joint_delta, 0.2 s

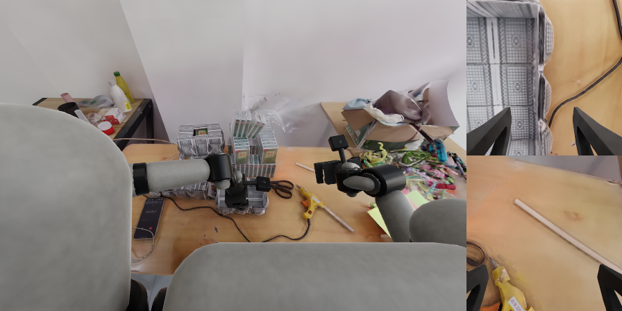R joints 25 36 14 -149 36 69 19, 459 -274 180, 73 -12 -67, 3 -98 21, 89. L joints -40 44 -73 -120 2 56 -39, 373 36 102, 0 -25 -97, -100 1 -1, 50. Torso joints 682. Base. Camera 65 60 657, 69 1 -72, 0 -100 -1

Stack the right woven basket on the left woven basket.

L500498500501499500500499 B500500500
